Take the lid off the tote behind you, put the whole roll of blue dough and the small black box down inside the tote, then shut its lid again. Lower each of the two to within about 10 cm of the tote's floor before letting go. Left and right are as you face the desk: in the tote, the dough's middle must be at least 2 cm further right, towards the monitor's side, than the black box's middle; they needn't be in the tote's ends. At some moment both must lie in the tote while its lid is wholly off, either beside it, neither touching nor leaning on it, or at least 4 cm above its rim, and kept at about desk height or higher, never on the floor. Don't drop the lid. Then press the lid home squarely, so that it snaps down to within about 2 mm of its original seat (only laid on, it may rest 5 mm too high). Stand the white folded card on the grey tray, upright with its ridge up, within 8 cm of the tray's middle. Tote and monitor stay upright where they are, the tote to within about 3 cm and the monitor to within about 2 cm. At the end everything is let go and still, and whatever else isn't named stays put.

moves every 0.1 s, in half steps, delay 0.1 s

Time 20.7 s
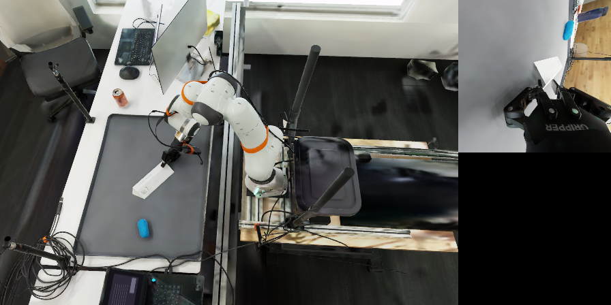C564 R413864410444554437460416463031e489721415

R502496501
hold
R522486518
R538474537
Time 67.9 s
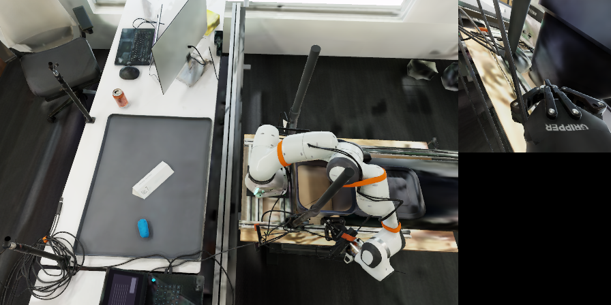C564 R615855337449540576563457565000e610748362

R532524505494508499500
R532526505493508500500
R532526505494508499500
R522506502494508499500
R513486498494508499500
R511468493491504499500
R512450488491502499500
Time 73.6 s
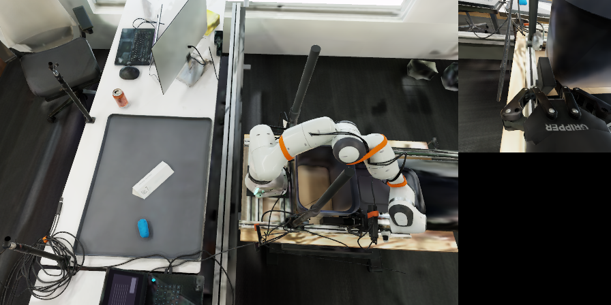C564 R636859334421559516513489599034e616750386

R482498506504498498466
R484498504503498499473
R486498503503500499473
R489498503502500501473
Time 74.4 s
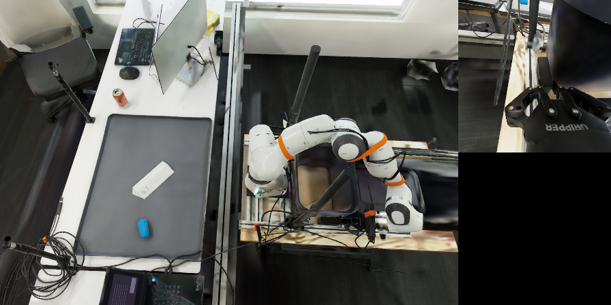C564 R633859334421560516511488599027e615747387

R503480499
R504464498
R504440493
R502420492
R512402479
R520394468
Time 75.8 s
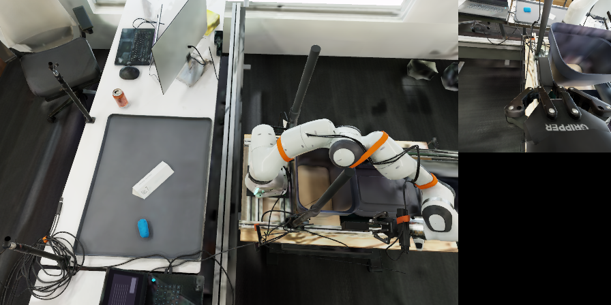C564 R649817318427567517511487599027e610740377

R500328507494498487490
R489326522493498484490
R468348556493498477490
R450372586493500473490
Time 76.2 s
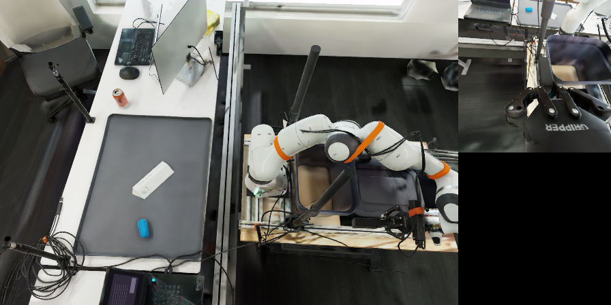C564 R650793319434574514509490599027e602729380

R439418604493500473490
R435458608493502473490
R434486605494502475490
R444500581495504481490
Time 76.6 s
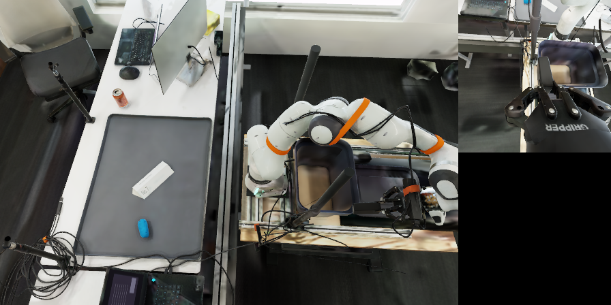C564 R643782333444582511506491599027e584712387

R446504577495504481490
R450502575494504480490
R450498578492504479490
R458494568494502480490
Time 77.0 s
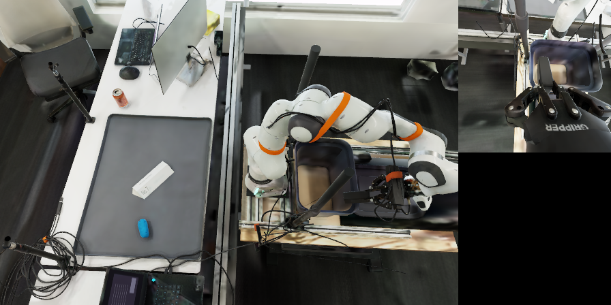C564 R636784344450586510506491599027e565703385

R463490564494504480490
R469488554493504481490
R474488543492504483490
R481488535490504485490
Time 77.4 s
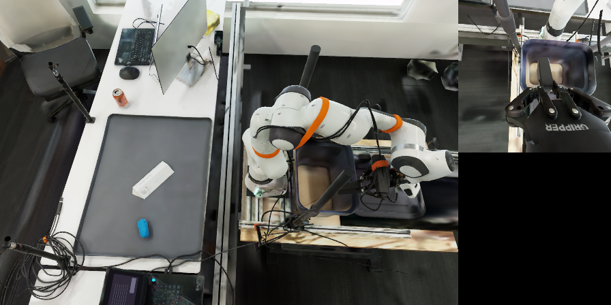C564 R631784354457590510505491599027e549699378

R486488527489504487490
R490488520491506488490
R494488513490506489490
R497486510491506492490
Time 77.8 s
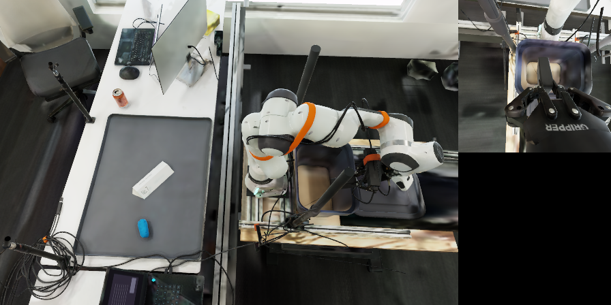C564 R628784359461591510504491599027e540699374

R498486508491506492490
R500486507491506492490
R503486502490506494490
R505486496490506494490
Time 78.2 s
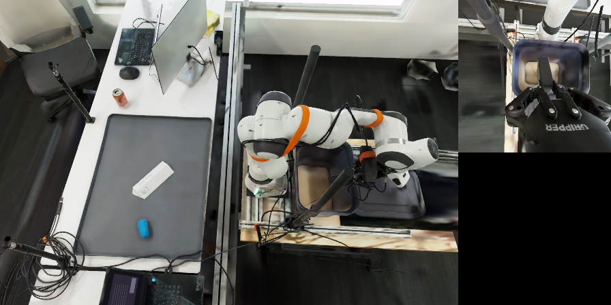C564 R627784361463592510504490599027e536700372

R507486492489506495490
R509486489489506495490
R510486487490506497490
R510484487490506497490
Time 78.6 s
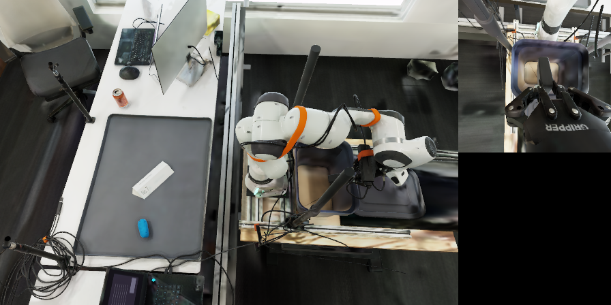C564 R626784362463593509504492600027e535700371

R509486489492504498490
R508488491494504499490
R507490492
R504492493
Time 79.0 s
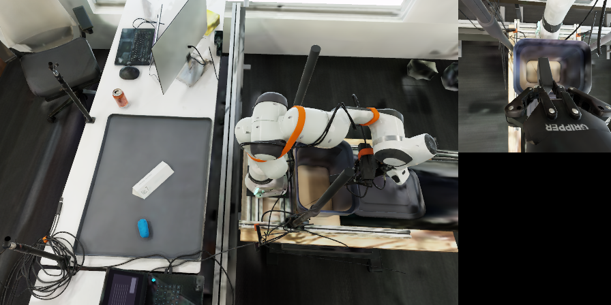C564 R627783361465593507506495600027e534700371

R502496497
hold
hold
hold
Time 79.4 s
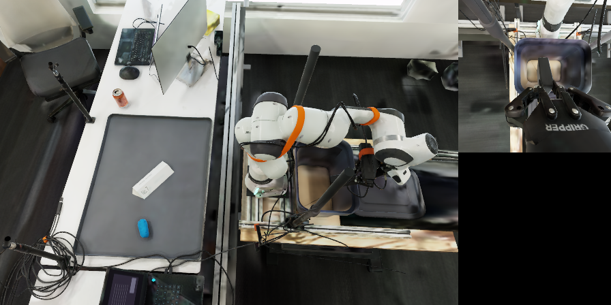C564 R627782360465594507507495600027e534700372

R492530502
R484560504
R482566506
R479584508
R478592510
R474600512499498497490
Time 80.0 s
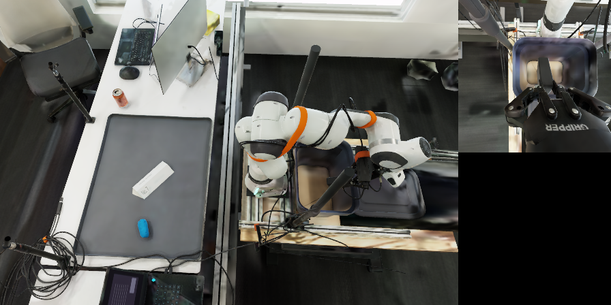C564 R625792361464593507507496600027e534700372

R471604513
R470606515
R470606515
R468606514
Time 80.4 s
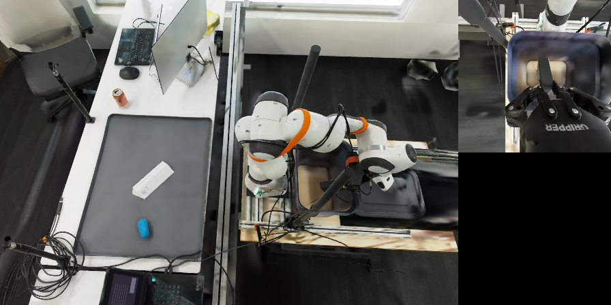C564 R622806362464593506506496600027e534700372

R468608514
R468606514498500499490
R468608511
R468608511
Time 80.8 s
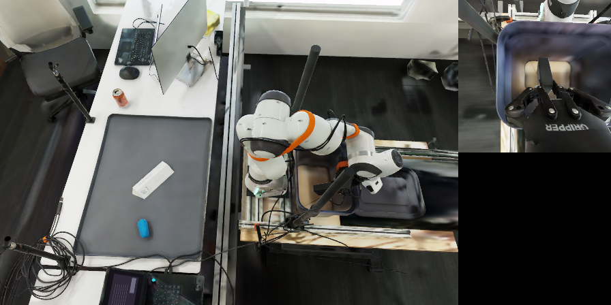C564 R618820364464593505506497600027e536700374

R466606510
R465606507
R464606506
R468596506
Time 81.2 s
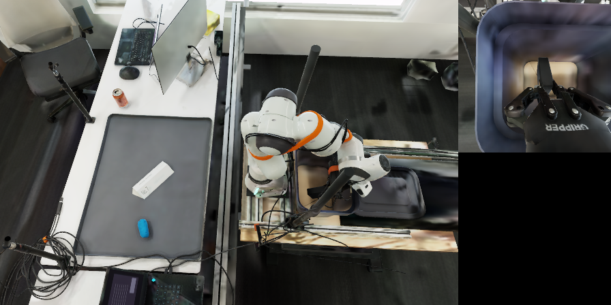C564 R614834364464593504507499600027e542699376

R473580507
R479566508505498499490
R484556511508498498490
R487552513508498498490
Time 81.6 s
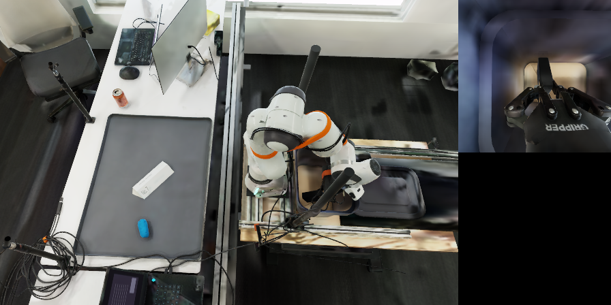C564 R611843363464593502506500600027e548699379

R486550515508500498490
R486548515505500499490
R489538514505500499490
R492528514505498499490
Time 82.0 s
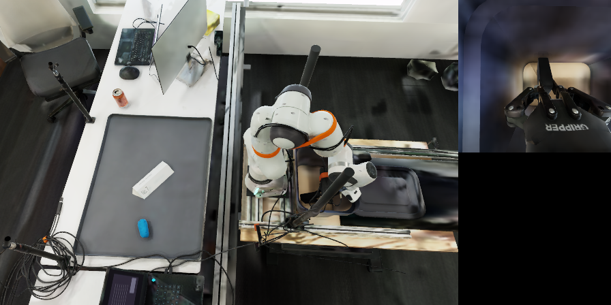C564 R610849363464593503506500600027e553699381

R493518515507498497528
R495514516507498497528
R495510516508500498528
R494510517508500498527
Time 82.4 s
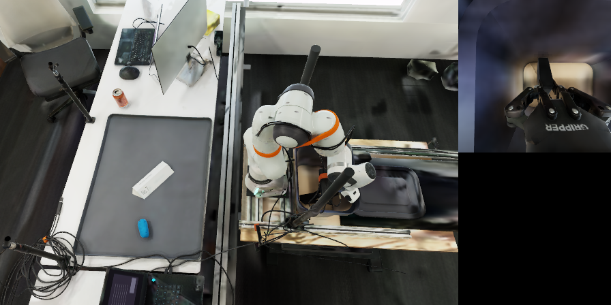C564 R610850363464593503506499600036e554700381

R493510515505500499518
R494510510503500499509
R494506506
R497504501
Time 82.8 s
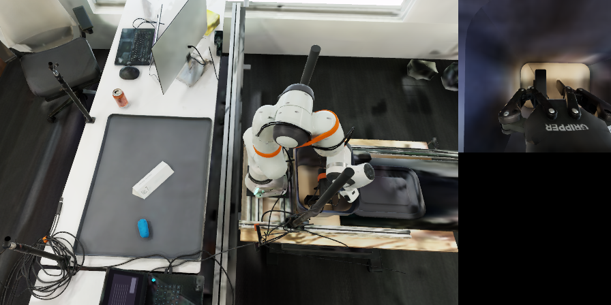C564 R609851365465593505506497600055e554700381

hold
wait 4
R510464499
R520430498
R532386498
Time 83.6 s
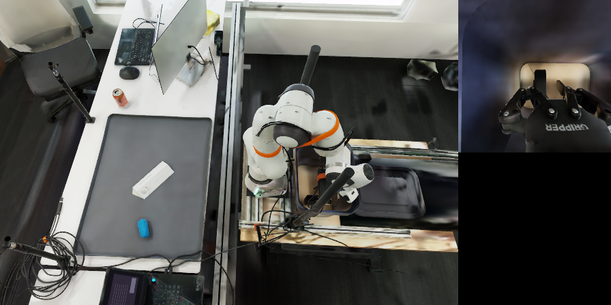C564 R610850365465593505506496600055e552700381

R539352498
R543332495498502496500
R540326492496504491500e374508445
R541328487494504487500e383512450
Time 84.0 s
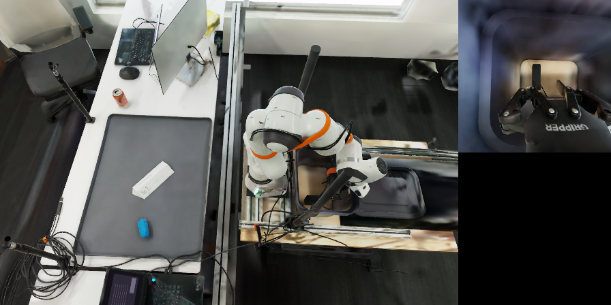C564 R618831367466594507504494600055e543699376

R540330484492504486500
R540334484490504485500
R544336482489506487500
R542338477488506486500
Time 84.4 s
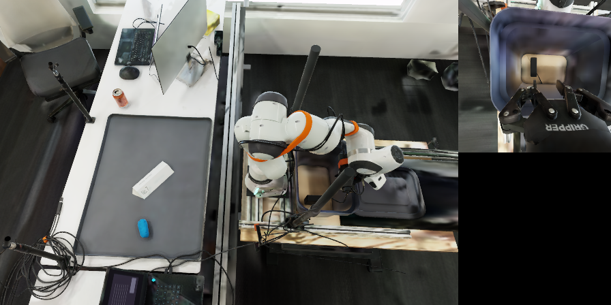C564 R627809367475596507503493600055e532700372

R544340470488506486500
R542340465487512487500
R541340459487518487500
R541340452487524487500
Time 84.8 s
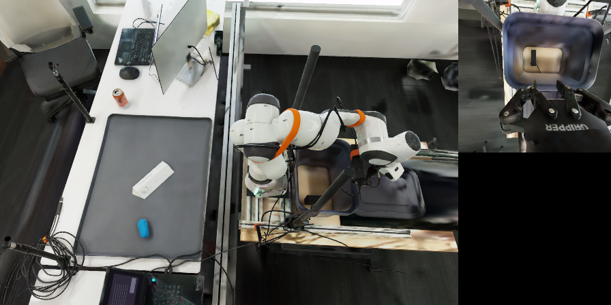C564 R636788365484599506504495600055e528701370

R538340448487530487500
R534342441488532488500
R530342436488534488500
R520344425488536488500
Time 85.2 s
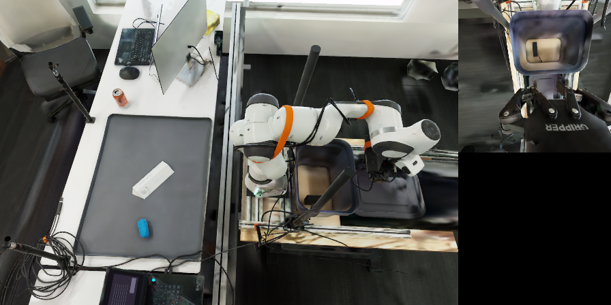C564 R644767360494600504515497599055e528701371

R512346418490536489500
R498350410490538494508
R488352404491540499508
R478356398493540503515
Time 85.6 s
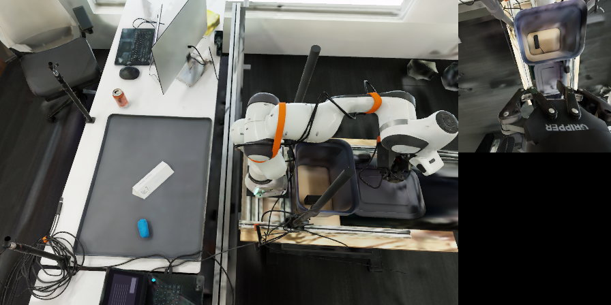C564 R646747350503600502527497596063e530701372

R473358395494540506509
R464360394496540507524
R458362395498538508516
R465398423498530508514
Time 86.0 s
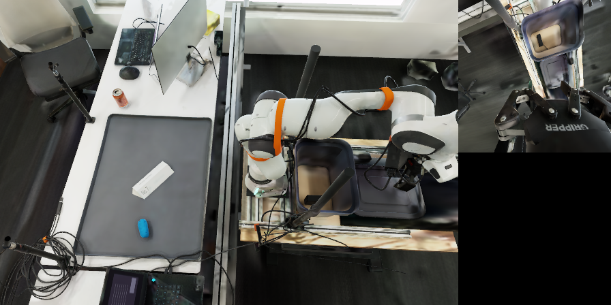C564 R643728336504600501542497591082e535700374

R473432448496520507505
R481462470495512509500
R480478479498510508500
R477482479498508508500
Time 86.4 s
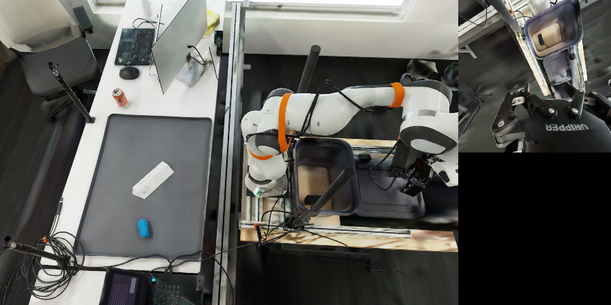C564 R643722333503600500546499589088e541699375

R471482478499508506500
R475482480500506504500
R482488487
R491494495
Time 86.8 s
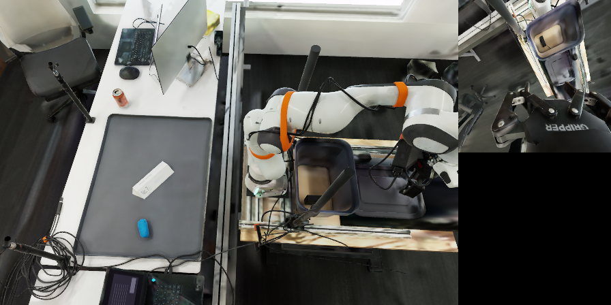C564 R640720330500600499549500587088e543699376

hold
R502502501
R503504502
hold
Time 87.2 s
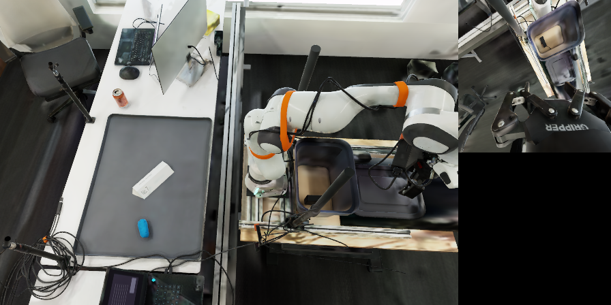C564 R640720330500600499550501587088e543699376

hold
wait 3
R493500484501504498500e493500496
R475502441503518495500e490502489
R447504379502538492500e484502481
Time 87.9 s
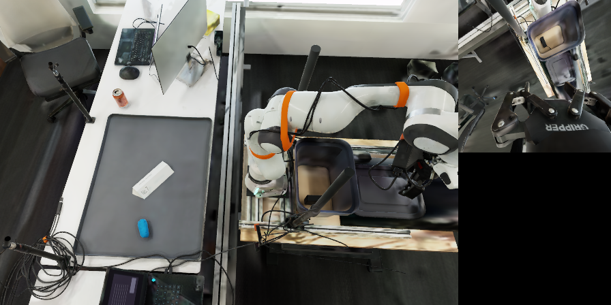C564 R639720328499600500551501586088e543699376

R408506316503560488500e476504474
R368510267503580483500e469506467
R398508328501564487500e475504476
R372512322502572485500e471506475
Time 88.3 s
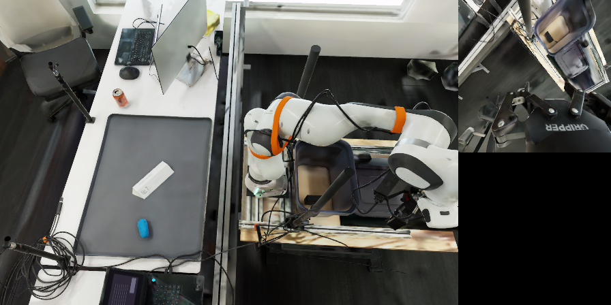C564 R620721297504600501575496566088e540700372

R338514315499582486500e468506476
R288520294499596486500e463508475
R336518351499574490500e470506484
R326520371499572490500e470506489
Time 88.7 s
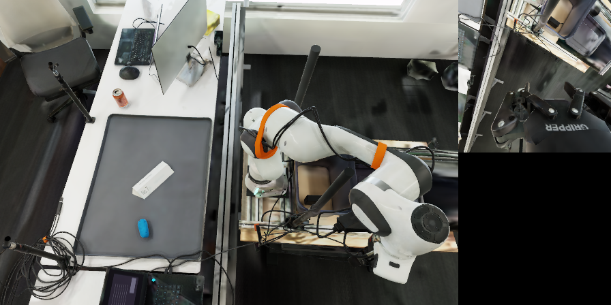C564 R590723270510599498594491532088e535701369

R331520393498570492500e472504492
R332522403497568493500e475504494
R368522429498552496500e480502497
R430520457499534497500e491502499
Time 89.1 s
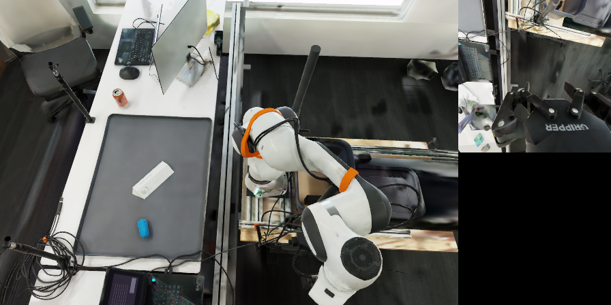C564 R563723256513599493599487503088e530702367

R485518479499520497500
R512518488500512500500
R517520492500510500500
R512522491502508501500
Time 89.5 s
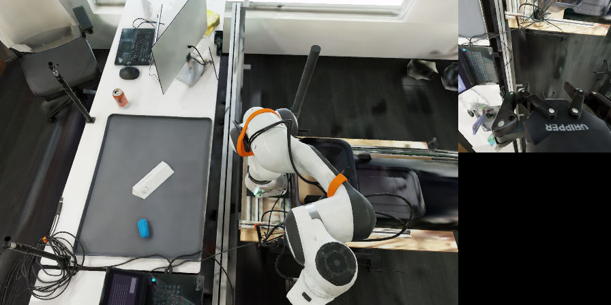C564 R559723254513599492599487498088e530702367

R510522492500508500500
R507524492
R504522493
R502514497
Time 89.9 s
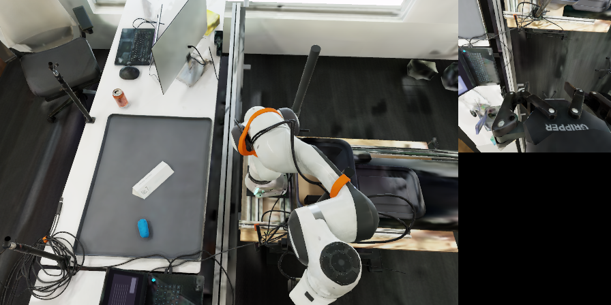C564 R560725253512599491599487495088e530702367

R503506499
hold
hold
hold
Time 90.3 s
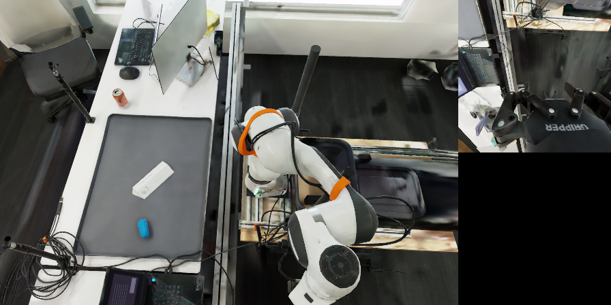C564 R561726253513599492599487494088e530702367

R490502497501502498500e498502496
R464514483502514497500e491502495
R419534465504532493500e479504492
R369560446505552489500e463508492
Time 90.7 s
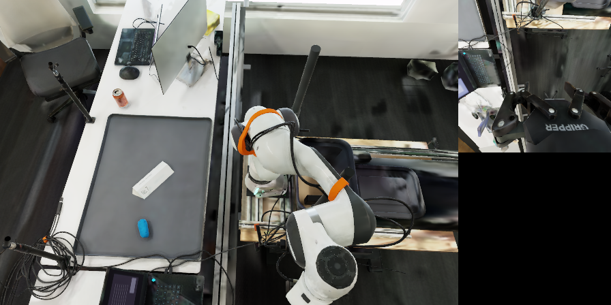C564 R556727251513599491598486488088e529702367

R321588436507572485500e449512492
R275616438507588481500e434516493
R238644450509602477500e421520494
R311614472508574479500e438516495
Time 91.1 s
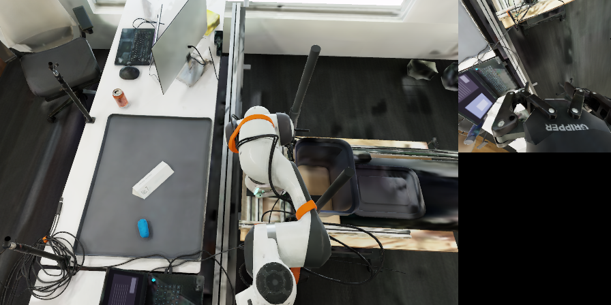C564 R522741242514598487583481447088e523703367

R295632490511582478500e432520496
R267656510511600478500e430522500
R324624512511578486500e451518500
R289656543511590481500e439522505
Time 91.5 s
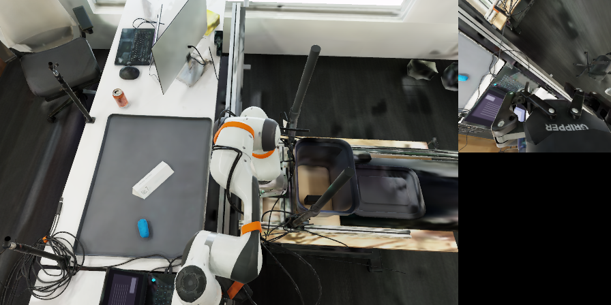C564 R485760243516597483548477415088e513706368

R263684578514606478500e431526510
R321650567512582484500e449520507
R303678605514592481500e439526512
R296696638515606479500e434530516
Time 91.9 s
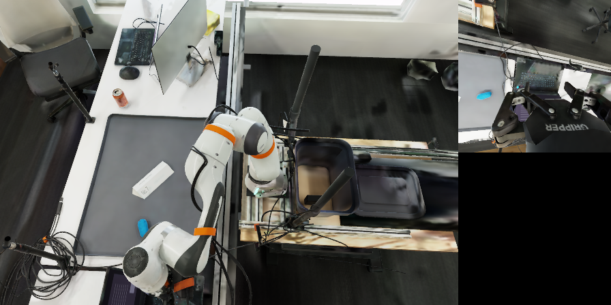C564 R450782256514597480501480402088e505708371

R356656609512580484500e453522511
R351674646513586482500e447526517
R356684675515596483500e446528519
R405644634513574487500e462522512
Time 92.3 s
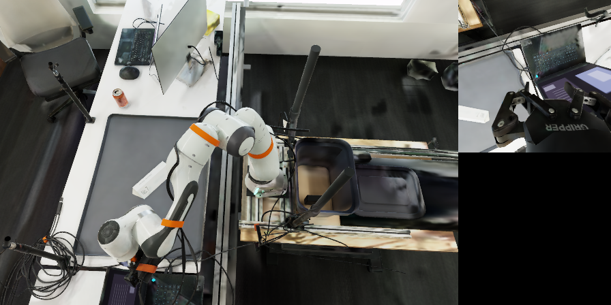C564 R419805281510597479451486414088e498712374

R411656659516576486500e457524516
R422656670516580486500e459526517
R429658691516582486500e461526518
R446650685514576488500e462526519
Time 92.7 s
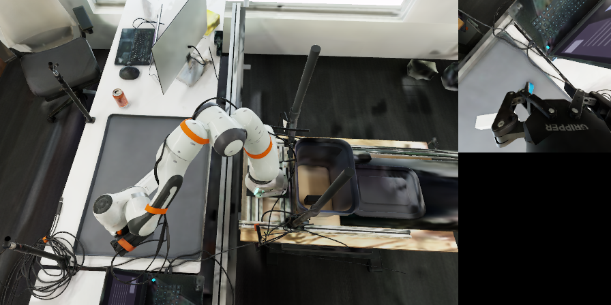C564 R401825311505598482418494443088e492714379

R471626648512560488500e468522514
R496592587510538492500e476518504
R516560528507518492500e485512493
R526540488504506493500
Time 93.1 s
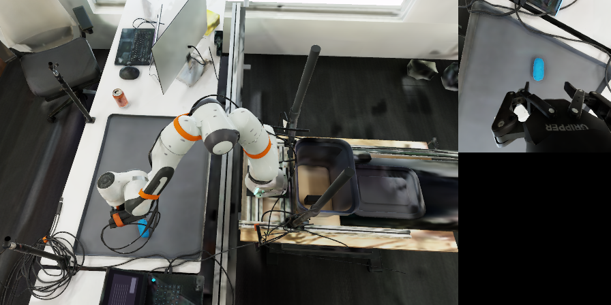C564 R393838334503599484405498468088e489716382

R527530474503500495500
R528530473503496495500
R529530475503494495500
R530530478503494495500
